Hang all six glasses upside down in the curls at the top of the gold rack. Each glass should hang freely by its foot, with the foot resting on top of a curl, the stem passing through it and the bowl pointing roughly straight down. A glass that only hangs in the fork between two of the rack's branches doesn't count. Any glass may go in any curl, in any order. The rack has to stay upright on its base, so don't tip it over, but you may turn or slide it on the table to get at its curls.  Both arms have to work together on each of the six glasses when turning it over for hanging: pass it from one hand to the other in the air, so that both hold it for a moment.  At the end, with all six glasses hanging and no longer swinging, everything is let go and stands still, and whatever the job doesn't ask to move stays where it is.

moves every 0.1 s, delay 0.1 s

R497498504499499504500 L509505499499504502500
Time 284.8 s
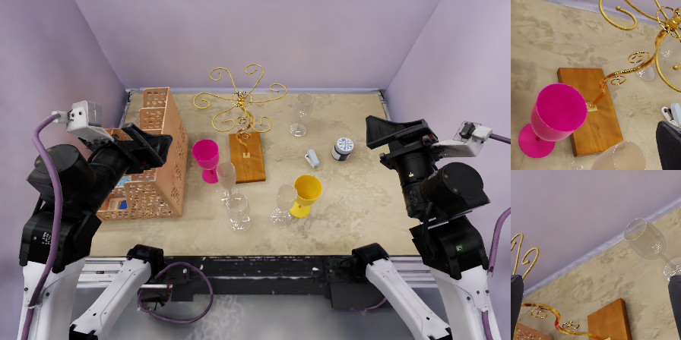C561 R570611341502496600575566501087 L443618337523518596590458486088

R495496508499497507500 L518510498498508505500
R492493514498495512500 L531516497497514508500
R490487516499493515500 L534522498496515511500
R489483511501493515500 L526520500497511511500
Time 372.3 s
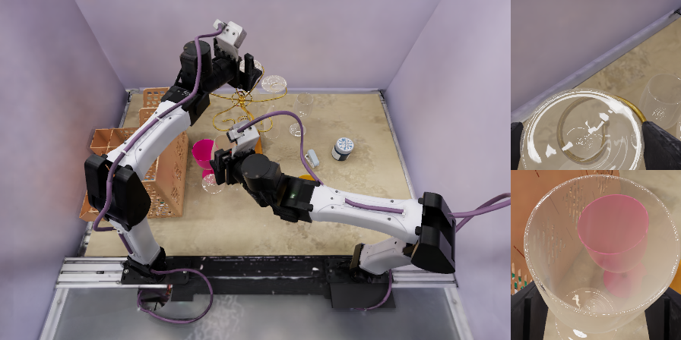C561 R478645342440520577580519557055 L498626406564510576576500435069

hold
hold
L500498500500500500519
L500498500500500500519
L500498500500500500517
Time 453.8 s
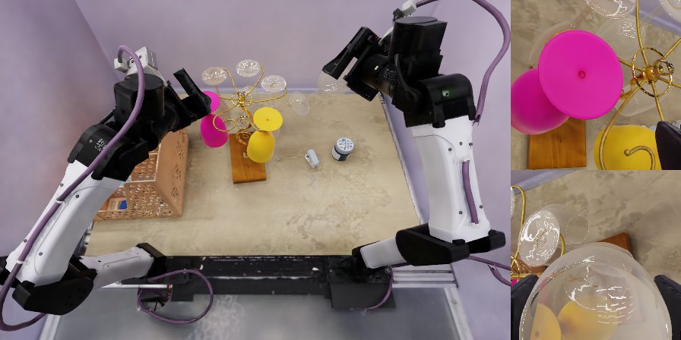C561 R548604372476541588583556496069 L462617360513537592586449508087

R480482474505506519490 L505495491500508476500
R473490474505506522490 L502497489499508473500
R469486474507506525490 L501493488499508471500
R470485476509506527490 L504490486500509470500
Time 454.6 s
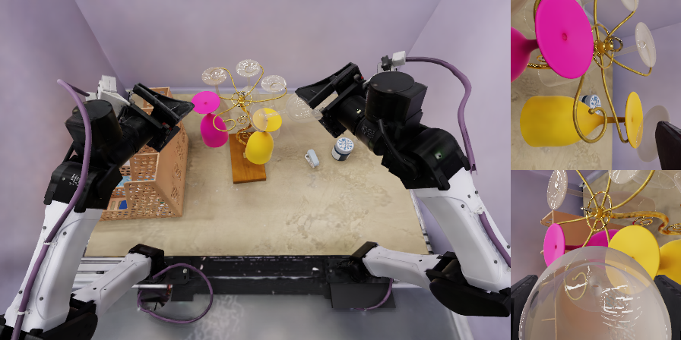C561 R528605352464528589557582497069 L458617352536525590551414504087

R473494482506505531490 L507487484501512469500
R474494481506505532490 L507486484501512470500
R477494481505505531490 L508485484501512471500
R486488488505505526490 L507485488501511478500
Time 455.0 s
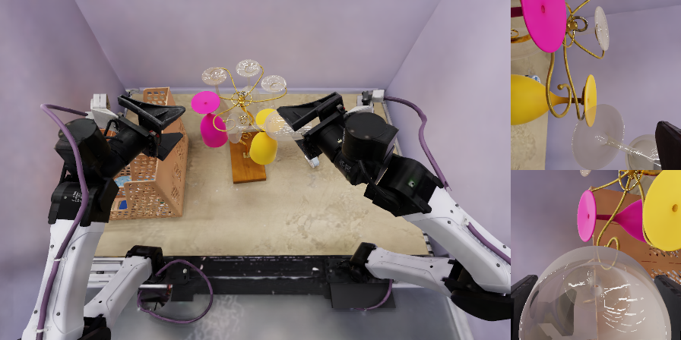C561 R518611343457519589538593499069 L457617347547514587525403502087

R491486491504505524490 L511486490501509482500
R494486493504506522490 L514487492501508486500
R493491490503504520490 L515492494500506488500
R492493489502503518490 L514493495500505490500
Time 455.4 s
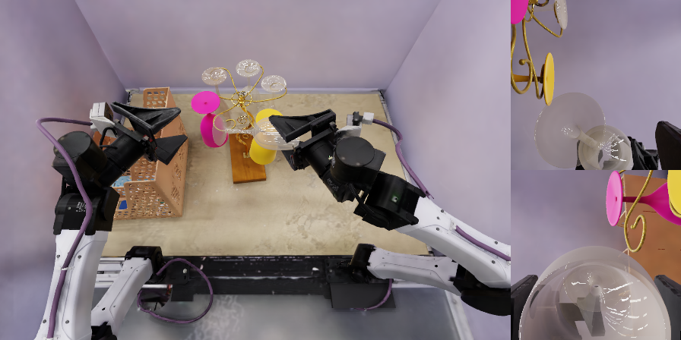C561 R512612339456510589521598500069 L459614343554504584507400500087

R497491494502503515490 L509494498500503492500
R500491496502504514490 L506495501500501495500
R500491496502503512490 L505497504
R500493494502502511490 L506498504
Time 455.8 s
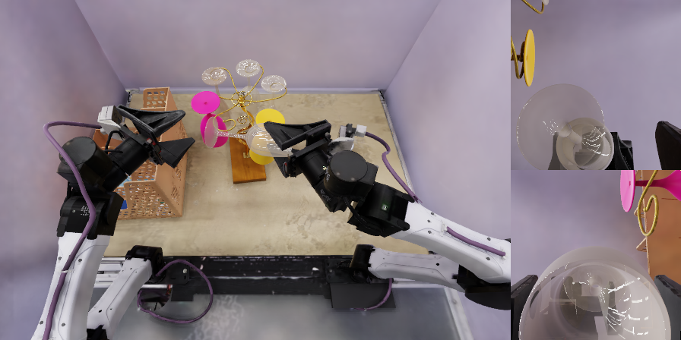C561 R510613336455505589512599500069 L463612341558500581500400500087

R498494494501502510490 L506499505
R498496494501502510490 L504499506
R499496495501502509490 L503499506
R500496497501502508490 L501500507
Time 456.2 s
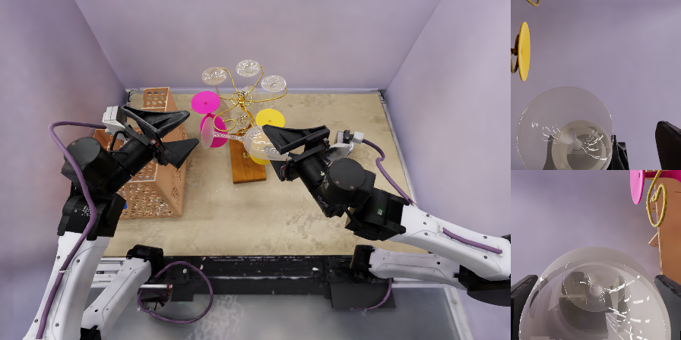C561 R508613334455502589506600500069 L465612340559500581499400500087

R502495498501502506490 L500500507
R503494499501502506490 L499500507
R503494499501502505490 L499500506
R503496499500501504490 L499500506
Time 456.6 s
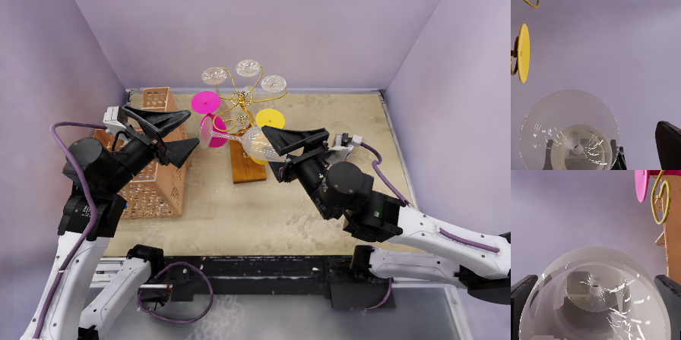C561 R508613334455501589503600501069 L466612340558499581499400500087

R503496499500501503490 L499500506
R502497499 L500500505
R501498499 L500500505
L500500503
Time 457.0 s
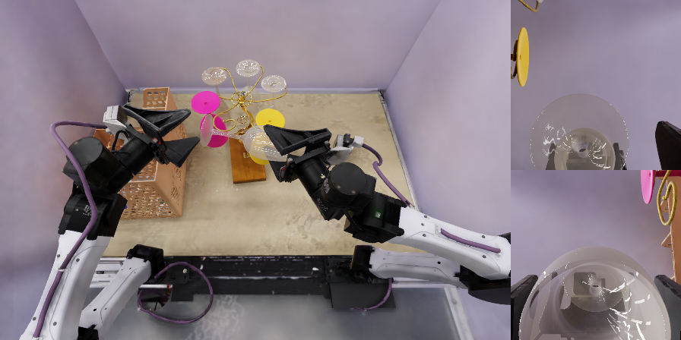C561 R508612334456499590500600501069 L466612341558499582499400500087

hold
L500498499
L500498499
L500498499
L500498499
L500498499
L500498499
L500498498
L500498499
L500499499
L500499499
L500499499
L500499499
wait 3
L507498500501501500500
L513497500
L512498501
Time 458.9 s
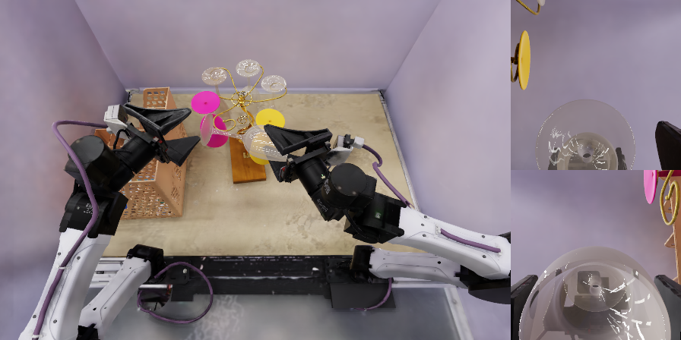C561 R509612333456499590499600501069 L466612341558499581499400500087

L510499502
L506499504501497500500
L506499503
L507499502
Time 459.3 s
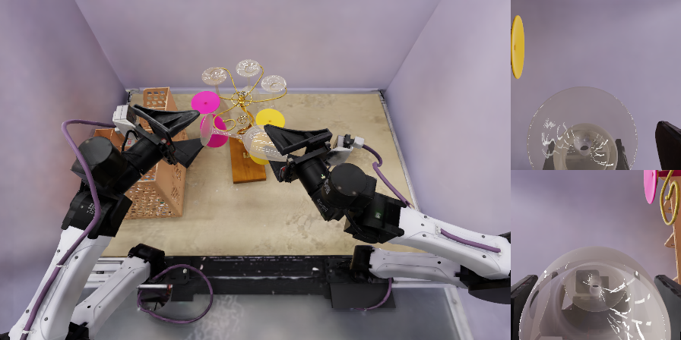C561 R509612333456499590499600501069 L471612340560499580498400499087

L505501503500498501500
L505502503
L505502502
L505502502
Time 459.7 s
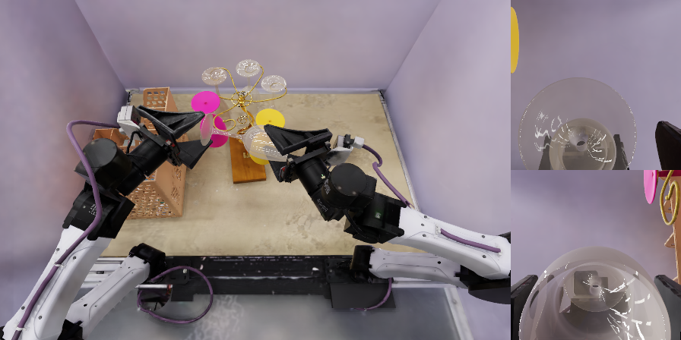C561 R509612333456499590499600501069 L473611339561498579498400499087

L503501503
L499501505500497501500
L498501505
L499501505
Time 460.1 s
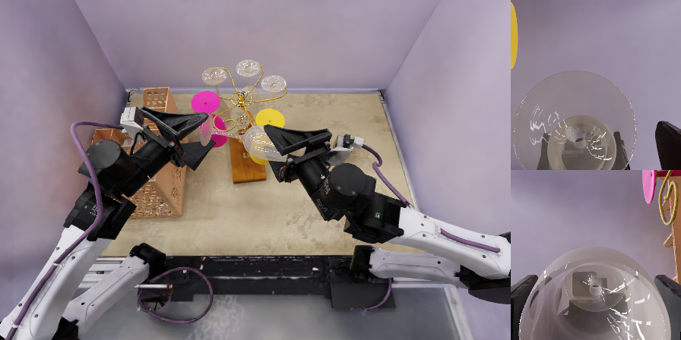C561 R508612333456499590500600501069 L475611338561498579498400499087

L499501504
L499501504
L499500502
hold
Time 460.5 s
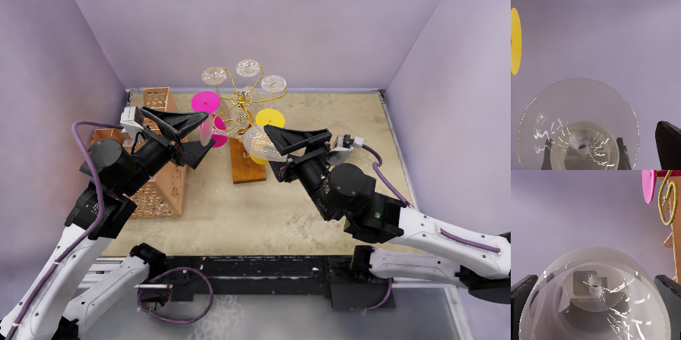C561 R508612333456499590500600501069 L475612339560499580499400499087

hold
hold
hold
hold
hold
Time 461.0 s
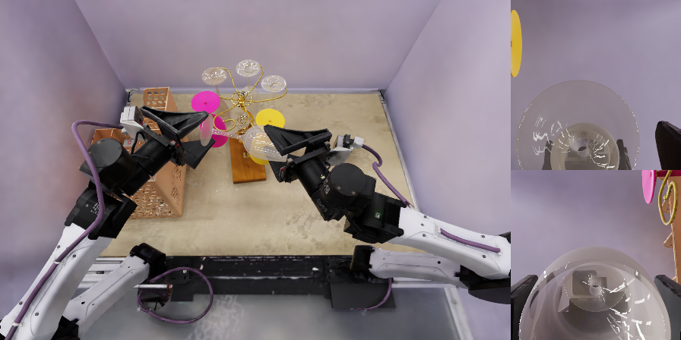C561 R508612333456499590500600501069 L474612340559499581499400499087

hold
hold
L500500500500500500467
L500500500500500500467
L500500500500500500476
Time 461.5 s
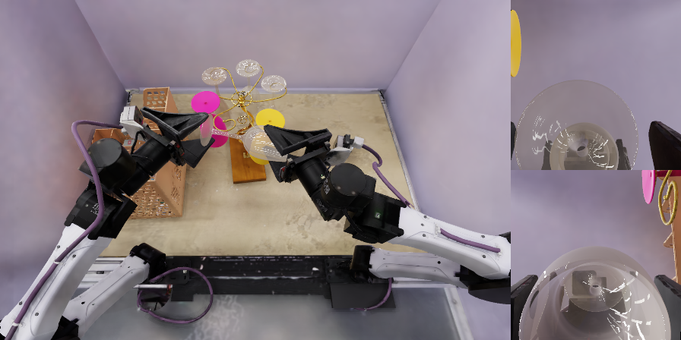C561 R508612333456499590499600501069 L474612340559499581499400499074

L500499499500500499485
L500499499500500499485
L500499500500500499485
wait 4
R500501500500500500519
R500501500500500500519
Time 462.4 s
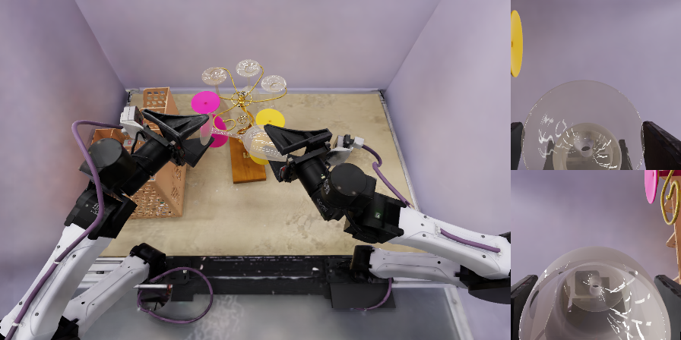C561 R508612333456499590499600501069 L474612340559499581500400499069

R500501500500500500517
hold
hold
hold
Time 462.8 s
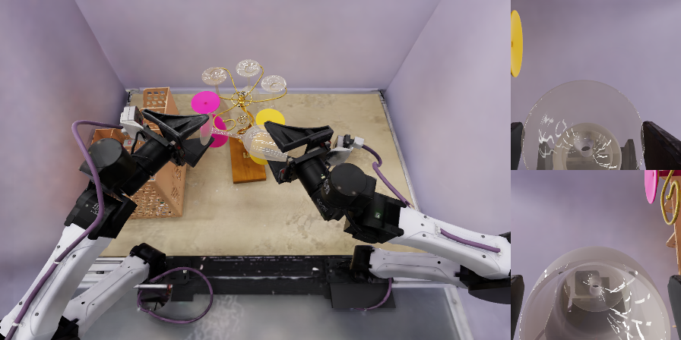C561 R508612333456499590499600501087 L474612340559499581500400499069

hold
R505501494 L497500501
R509501489 L494500502
R518502477 L489500503
R527504469 L484501505
R524508476499502498500 L488501502
R527510478499504494500 L490502500501504503490
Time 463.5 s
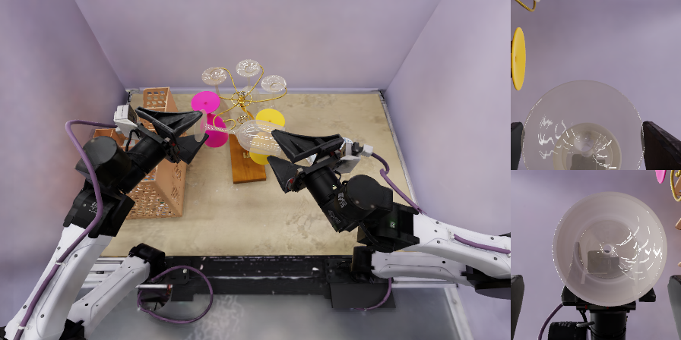C561 R512609325453496588494600501087 L470612342556499583499400499069

R528515479500505490500 L492503499502506506490
R526518476500503488500 L491504499503506508490
R525518481503503482500 L497503496507506514490
R527515490505504477500 L505503492510508519490
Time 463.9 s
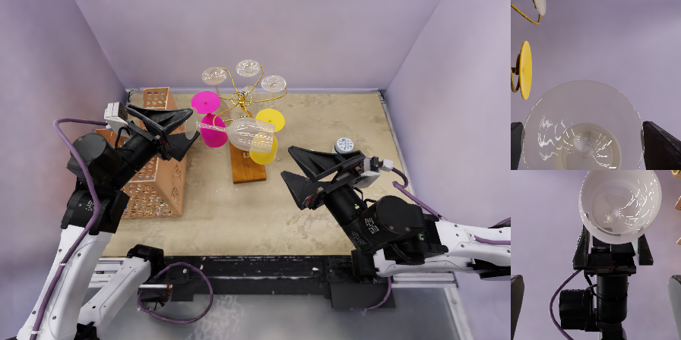C561 R520608316450496587495600501087 L465612344556499583502400498069

R520515496507504472500 L512503490512509524490
R514513498508502470500 L513506491512508526490
R512510502509501470500 L515509492512507528490
R509511503510500469500 L515512492512506529490
